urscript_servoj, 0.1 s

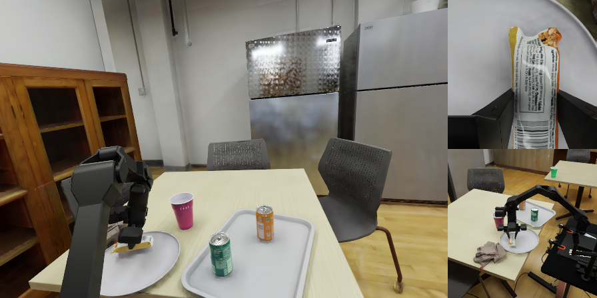R joints 28 141 110 -61 -18 -93, 384 260 43, -16 26 -95, 86 51 -1, 29. Camera -96 -251 479, 92 32 -24, 30 -95 -10
servoj([0.4838, 2.4624, 1.9249, -1.0586, -0.3131, -1.6253])
rq_move(169)

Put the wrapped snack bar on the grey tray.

servoj([0.4527, 2.3551, 1.9713, -1.1808, -0.2900, -1.4787])
rq_move(203)
